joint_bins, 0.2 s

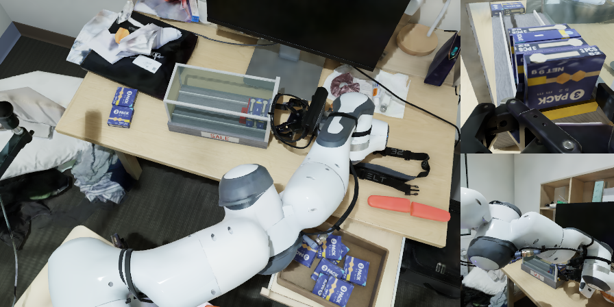R joints -42 90 38 -43 20 92 56, 673 -76 70, 2 94 -35, 100 -2 0, 76. Camera 49 -212 1122, 39 17 -90, 40 -92 0

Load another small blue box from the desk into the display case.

120 120 127 116 131 133 127 220
